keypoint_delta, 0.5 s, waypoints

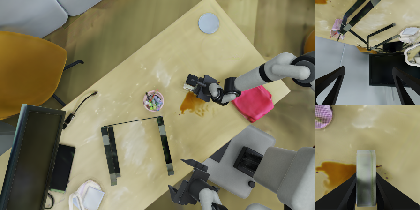R 170 1151 160, -46 87 17, 35 1 94, 28. L 68 848 -163, -54 80 28, -45 1 -89, 89. Camera 1200, 0 100 7, 100 0 0

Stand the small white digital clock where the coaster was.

R498488502502500512499499499 L500500500502500504498500496
